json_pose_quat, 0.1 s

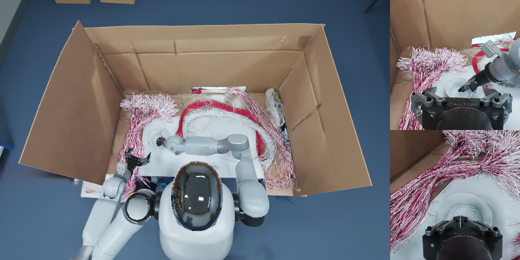R 434 277 40, 36 50 -79, 64 -75 -18, 4. L 305 319 229, 79 -22 -56, -28 -96 -1, 101. Camera -17 3 1393, 36 1 -93, 3 -100 0
{"right": {"position": [0.434, 0.277, 0.040], "rotation": [0.188, -0.897, -0.301, -0.264], "gripper": 0.004}, "left": {"position": [0.305, 0.319, 0.229], "rotation": [0.062, 0.876, -0.126, 0.462], "gripper": 0.101}}

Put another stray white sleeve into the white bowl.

{"right": {"position": [0.434, 0.277, 0.039], "rotation": [0.188, -0.896, -0.302, -0.264], "gripper": 0.001}}
